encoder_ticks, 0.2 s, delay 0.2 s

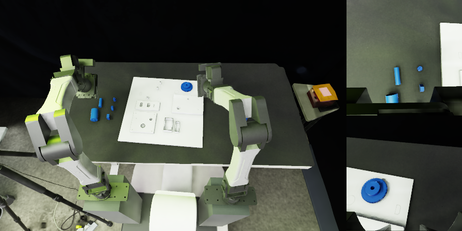R joints 10 105 65 -1 1 1, 464 -168 63, 75 11 -66, 15 -99 0, 46. L joints 15 93 74 -39 8 12, 371 336 128, 55 1 -83, 1 -100 0, 29. Camera -172 -42 878, 52 3 -85, 3 -100 -1
2163,3247,2789,2040,2062,2064,46,2220,3106,2895,1608,2139,2189,29

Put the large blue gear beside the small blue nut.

2217,3346,2938,1989,2059,2060,45,2220,3106,2895,1608,2139,2189,28
